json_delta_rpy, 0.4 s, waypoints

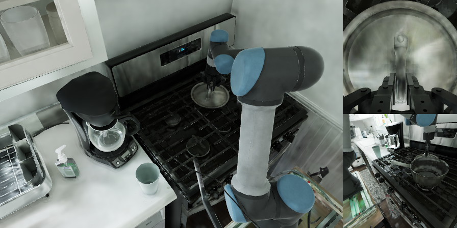R 598 -197 104, 0 0 -100, -84 -54 0, 11. Camera -59 516 991, 53 -38 -75, -58 -81 0

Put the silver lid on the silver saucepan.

{"arm": {"position": {"x": -16.0, "y": -18.1, "z": 131.2}, "rotation": {"roll": 0.0, "pitch": 0.1, "yaw": 2.3}, "grip": 0.00}}
